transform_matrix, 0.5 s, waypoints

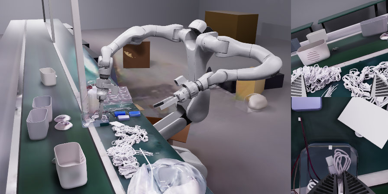R 628 -44 59, 16 6 -98, 17 98 9, 10. L 367 265 200, 93 1 -36, -10 -95 -30, 119. Camera 959 1686 819, -32 -88 -34, -94 34 0
right matrix: -0.972 0.167 0.164 0.628 0.178 0.982 0.060 -0.044 -0.151 0.088 -0.985 0.059; gripper: 0.010
left matrix: 0.342 -0.102 0.934 0.367 -0.316 -0.949 0.012 0.265 0.885 -0.299 -0.356 0.200; gripper: 0.119

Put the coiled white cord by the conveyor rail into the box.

right matrix: -0.973 0.161 0.165 0.628 0.172 0.984 0.055 -0.047 -0.154 0.082 -0.985 0.042; gripper: 0.000
